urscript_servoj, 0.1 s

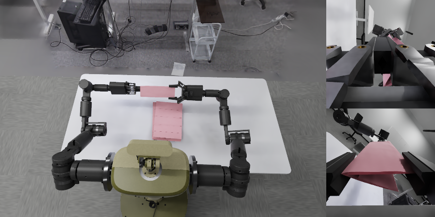R joints -49 72 77 -67 111 86 -120, 500 -77 371, -1 100 -1, 70 1 71, 62. L joints -133 -94 86 -67 -84 92 -27, 538 98 334, 2 -100 -1, 12 0 99, 0. Camera -142 -41 1379, 46 0 -89, 4 -100 2
servoj([-0.8535, 1.2574, 1.3522, -1.1759, 1.9411, 1.5051, -2.0897]) # right
rq_move(50) # right
servoj([-2.3190, -1.6373, 1.4938, -1.1727, -1.4697, 1.6008, -0.4664]) # left
rq_move(255) # left

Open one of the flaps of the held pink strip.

servoj([-0.8477, 1.2573, 1.3534, -1.1713, 1.9416, 1.5063, -2.0886]) # right
rq_move(60) # right
servoj([-2.3582, -1.6366, 1.4917, -1.0785, -1.4707, 1.5922, -0.4303]) # left
